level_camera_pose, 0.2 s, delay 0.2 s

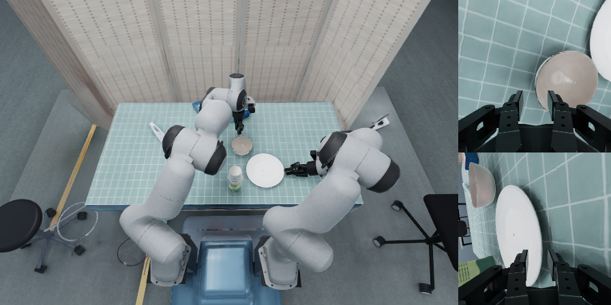R 322 1151 559, -81 57 13, 56 82 -10, 26. L 55 1080 783, 5 98 -21, 27 -22 -94, 32. Camera 1188, 0 86 51, 100 0 0
R581788390419557513556582490026 L514770446505598479527478406032

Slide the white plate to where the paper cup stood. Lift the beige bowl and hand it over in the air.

R575790391419557513556582491026 L514780444505598479527478406032
